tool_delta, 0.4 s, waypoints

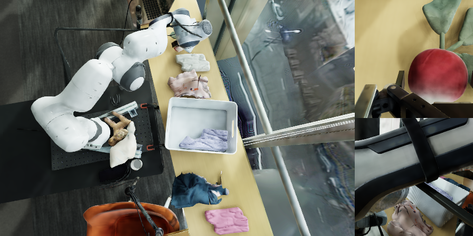R 13 1024 715, -38 87 32, 88 24 40, 89. Camera 1075, 0 98 20, 100 0 0

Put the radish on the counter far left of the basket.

R502495425501500500500
